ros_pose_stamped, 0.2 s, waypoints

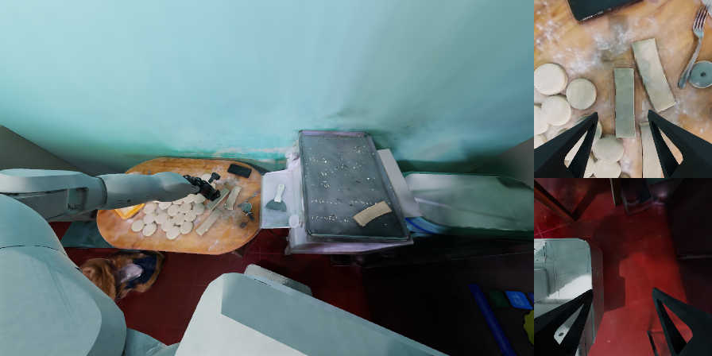R 43 -382 -237, 35 0 -94, 0 -100 0, 89. L 435 509 85, 33 -10 -94, -31 -95 -1, 74. Base. Head 18 58. Camera 141 73 925, 50 18 -85, 33 -94 -1
right_pose: {position: {x: 0.0427, y: -0.3816, z: -0.2375}, orientation: {x: 0.984, y: -0.002, z: 0.177, w: 0.000}}
right_gripper: {position: 0.0891}
left_pose: {position: {x: 0.4346, y: 0.5085, z: 0.0852}, orientation: {x: 0.972, y: -0.157, z: 0.173, w: 0.025}}
left_gripper: {position: 0.0742}
base: {forward: 0.0000, left: 0.0000, turn_left: 0.000}
head: {pan: 0.314, tilt: 1.018}

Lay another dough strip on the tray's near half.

right_pose: {position: {x: 0.0426, y: -0.3815, z: -0.2375}, orientation: {x: 0.984, y: -0.002, z: 0.177, w: 0.000}}
right_gripper: {position: 0.0890}
left_pose: {position: {x: 0.4333, y: 0.5085, z: 0.0775}, orientation: {x: 0.972, y: -0.158, z: 0.172, w: 0.026}}
left_gripper: {position: 0.0751}
